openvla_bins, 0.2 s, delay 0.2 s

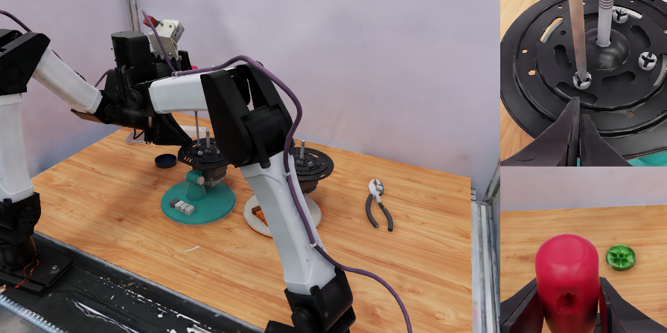R -130 -196 871, 53 -43 74, 85 25 -46, 28. L -165 -67 949, 98 20 -5, -15 53 -84, 0. Camera 585, 1 -85 -52

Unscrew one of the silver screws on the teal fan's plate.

129 129 128 125 104 114 0 128 128 128 128 128 128 0
